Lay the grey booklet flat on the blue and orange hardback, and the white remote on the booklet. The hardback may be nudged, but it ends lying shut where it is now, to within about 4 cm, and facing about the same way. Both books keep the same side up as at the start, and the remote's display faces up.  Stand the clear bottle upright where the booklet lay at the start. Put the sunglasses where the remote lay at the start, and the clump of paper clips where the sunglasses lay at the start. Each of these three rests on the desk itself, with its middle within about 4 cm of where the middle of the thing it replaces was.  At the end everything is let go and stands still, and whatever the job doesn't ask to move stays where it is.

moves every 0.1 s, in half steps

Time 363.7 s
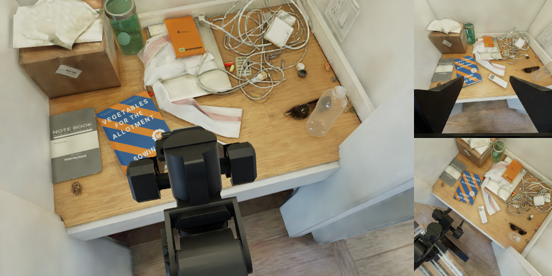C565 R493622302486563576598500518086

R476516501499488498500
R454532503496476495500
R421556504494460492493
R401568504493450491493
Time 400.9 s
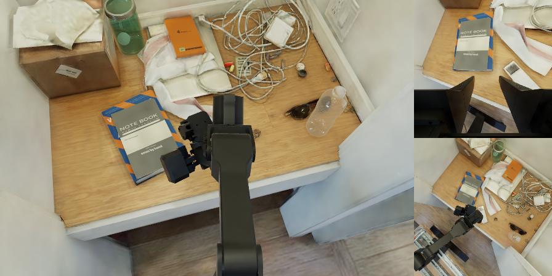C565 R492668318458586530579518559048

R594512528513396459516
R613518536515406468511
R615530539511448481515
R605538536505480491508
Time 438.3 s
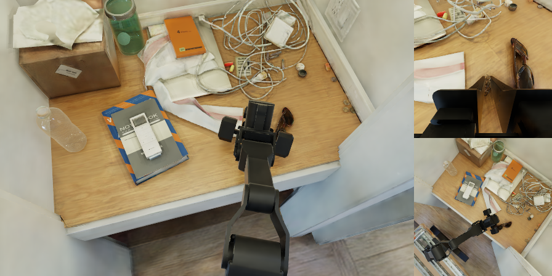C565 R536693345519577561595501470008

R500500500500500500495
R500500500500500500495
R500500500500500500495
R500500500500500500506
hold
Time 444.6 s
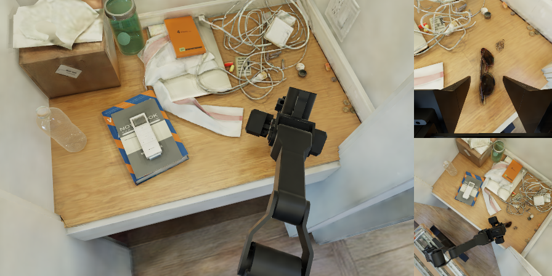C565 R552683341520582553593500464061

R502506503
R500508503
R501508504
R501508504
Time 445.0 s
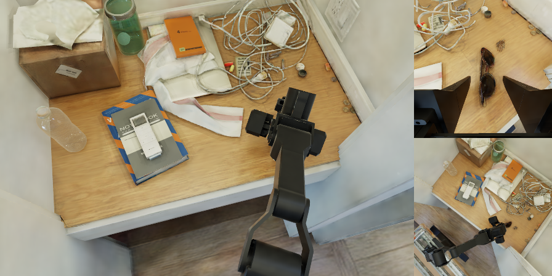C565 R552684342520582553593500464061

R504508505
R502506503
R501508502
R500508503
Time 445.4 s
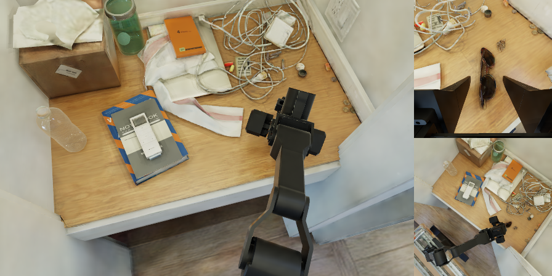C565 R553685342520582553593500464061

R501510504
R504508505
R502506503
R501506502
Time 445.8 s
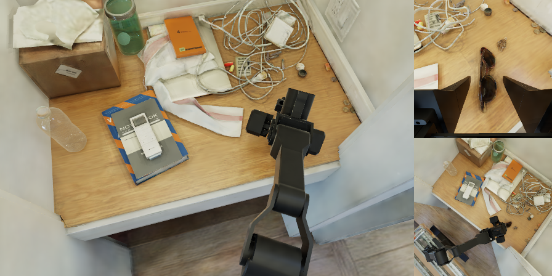C565 R553687343520582553593500464061

R502508503
R502510503
R502508503
R501506504
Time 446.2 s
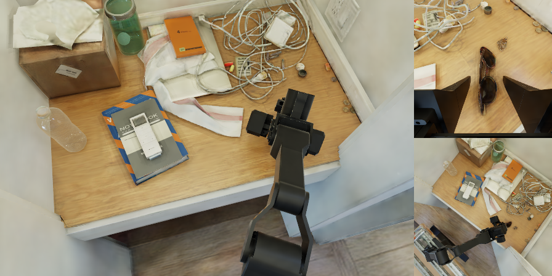C565 R553688344520582553593500464061

R501506504
R502508503
R504508505
R501508504501502502500
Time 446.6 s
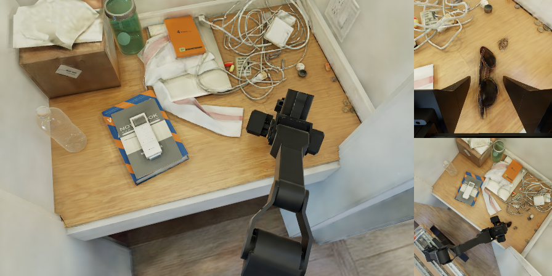C565 R554690345520582553593500464061

R502506503
R501508502
R501510502
R502508503
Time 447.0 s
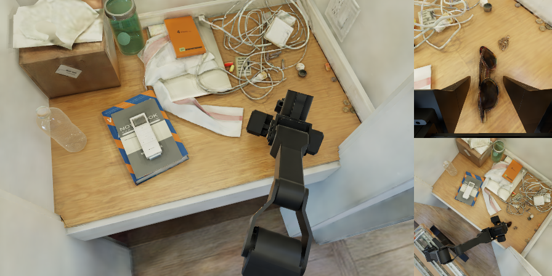C565 R554691345520582554593501463061

R502510503
R503508500
R500508500
R500508500
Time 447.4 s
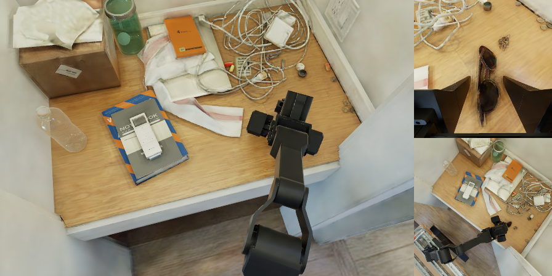C565 R554692346521582554593501463061

R500510500
R500510500
R500508500
R500508500
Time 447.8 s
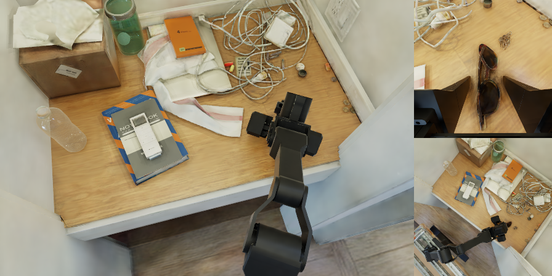C565 R554694346521582554593501463061

R500512500
R500510500
R500500500
hold
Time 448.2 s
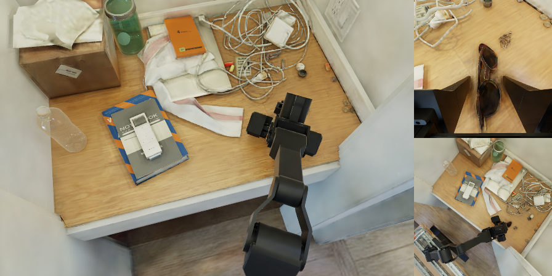C565 R555695346521582554593501463061

hold
hold
R500502500500500500495
R500502500500500500495
